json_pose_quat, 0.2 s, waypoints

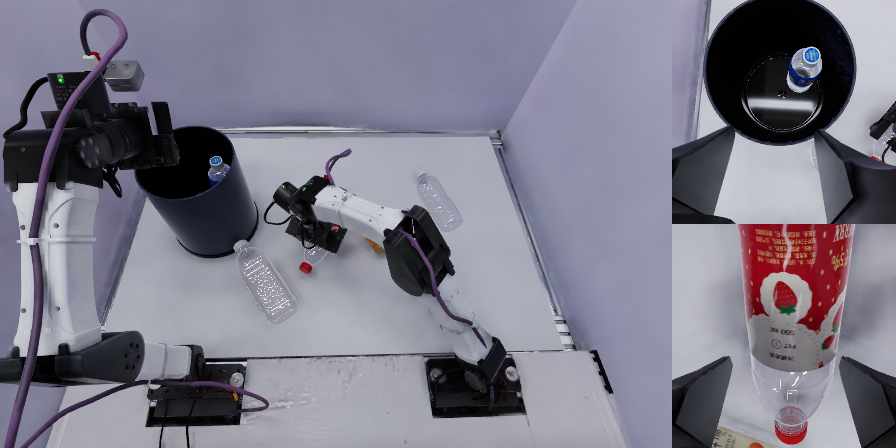R 332 43 40, 32 -14 -94, -44 -90 -2, 87. L 338 323 383, 79 4 -61, 6 -100 0, 65. Camera -110 9 856, 52 -2 -85, -2 -100 1
{"right": {"position": [0.332, 0.043, 0.040], "rotation": [0.031, 0.958, -0.225, 0.172], "gripper": 0.087}, "left": {"position": [0.338, 0.323, 0.383], "rotation": [0.012, -0.897, -0.026, -0.441], "gripper": 0.065}}

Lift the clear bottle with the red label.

{"right": {"position": [0.336, 0.037, 0.023], "rotation": [0.039, 0.958, -0.229, 0.167]}, "left": {"gripper": 0.066}}
